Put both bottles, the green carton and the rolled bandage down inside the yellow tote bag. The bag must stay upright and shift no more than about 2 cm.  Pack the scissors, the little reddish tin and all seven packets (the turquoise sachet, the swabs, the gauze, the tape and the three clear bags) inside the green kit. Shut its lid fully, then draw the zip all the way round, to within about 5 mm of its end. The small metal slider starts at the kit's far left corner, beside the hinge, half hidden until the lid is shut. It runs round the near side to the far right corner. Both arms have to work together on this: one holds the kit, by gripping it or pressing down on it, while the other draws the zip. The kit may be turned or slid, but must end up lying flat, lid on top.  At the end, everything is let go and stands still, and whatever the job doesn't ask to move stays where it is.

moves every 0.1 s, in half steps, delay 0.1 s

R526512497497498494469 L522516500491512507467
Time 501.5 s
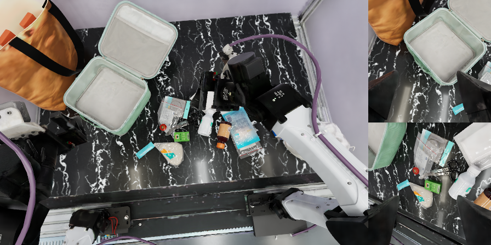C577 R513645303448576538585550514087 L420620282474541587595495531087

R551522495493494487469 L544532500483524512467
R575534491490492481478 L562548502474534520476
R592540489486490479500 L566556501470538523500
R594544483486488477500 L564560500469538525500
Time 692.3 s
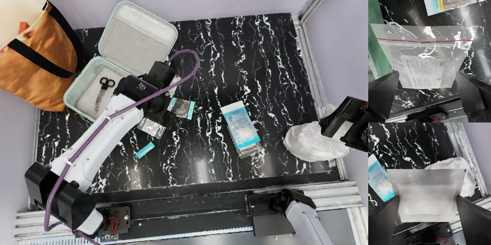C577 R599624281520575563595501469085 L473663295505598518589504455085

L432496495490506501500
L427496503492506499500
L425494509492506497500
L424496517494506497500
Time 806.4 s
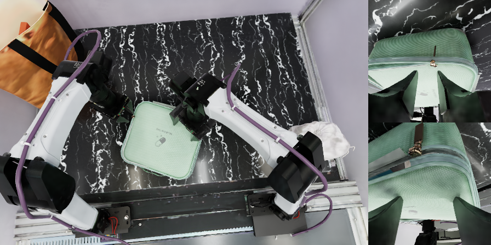C577 R498667285490599492573501432075 L450664296507600493552502586029

R555596493494506461500 L475504532515550493500
R557596492492506461500 L475506532515552493500
R557596492492506461500 L475508534515552493500
R557596492492506461500 L477506534515552493500
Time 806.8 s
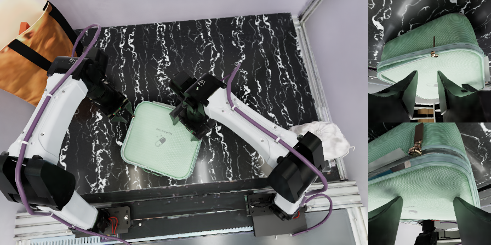C577 R498667285490599492573501432075 L450662296514599492572495569029

R555596491492506461500 L477506534515552493500
R555596491494506461500 L475508532515552493500
R555596493494506461500 L475510530513552493500
R555596493494506461500 L475510530513552491500
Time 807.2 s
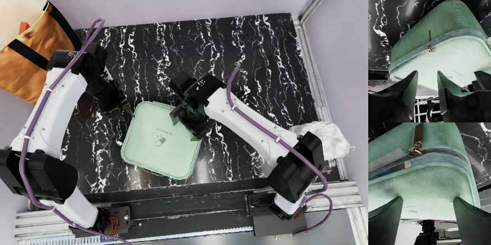C577 R498667285490599492573501432075 L450660296521597490587487548029

R557596492492506461500 L477512530513554491500
R557596492492506461500 L477510528515552491500
R557596492492506461500 L477508526517552490500
R557596492492506461500 L479512526519552490500
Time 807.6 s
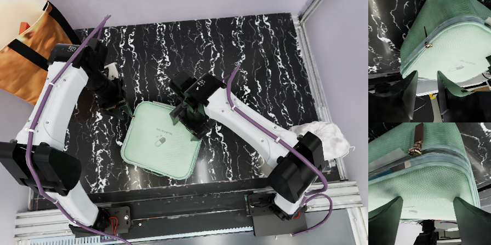C577 R498667285490599492573501432075 L451659296526595485595478523029

R557596492492506461500 L481518528521552488500
R555596491492504461500 L481524530523550486500
R555596491494504461500 L481526530527548487500
R555596491494504461500 L481526532530548485500
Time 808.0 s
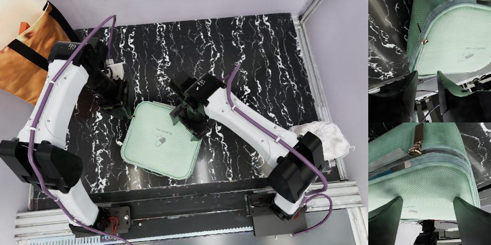C577 R498667285490599492573501432075 L451658295532593483595467497029

R555596493494506461500 L481528532530548485500
R557596492492506461500 L481528534532548483500
R557596492492506461500 L480526536534548483500
R557596492492506461500 L480528536534546483500
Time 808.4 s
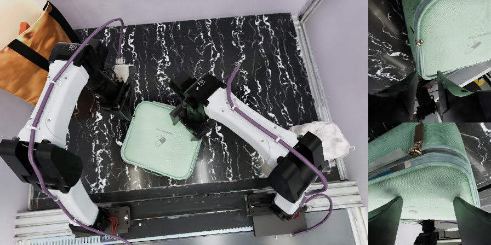C577 R498667285490599492573501432075 L451659294538591481586458472029

R555596491492506461500 L482528538536546481500
R555596491494504461500 L482526538536548481500
R555596491494506461500 L482526538538548482500
R557596494494506461500 L482526538538548482500
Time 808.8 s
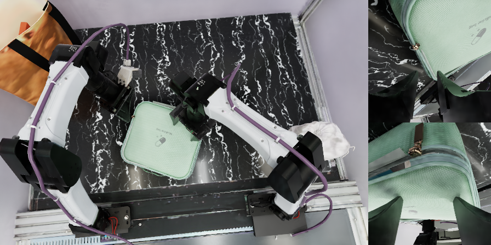C577 R498667285490599492573501432075 L451660294544588479572452449029

R557596492492506461500 L482526536536548481500
R557596492492506461500 L482526536538546480500
R557596492492506461500 L483526534538544480500
R557596492492506461500 L483526530538544480500
